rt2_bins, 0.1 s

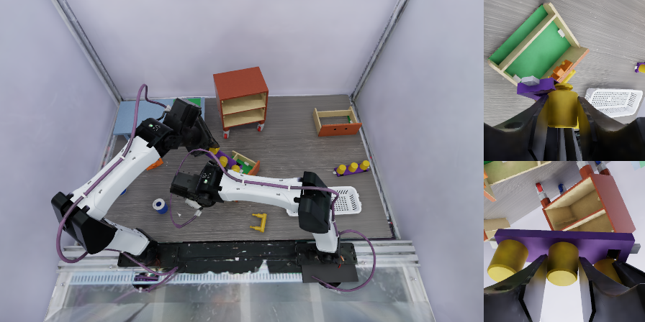R 246 48 210, 73 -2 -69, 41 81 41, 29. L 292 77 253, 55 -30 -78, 26 -82 50, 29. Camera -164 -24 929, 51 0 -86, -1 -100 -1

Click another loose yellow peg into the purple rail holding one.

0 128 128 128 128 128 128 255 128 128 128 128 128 128 255
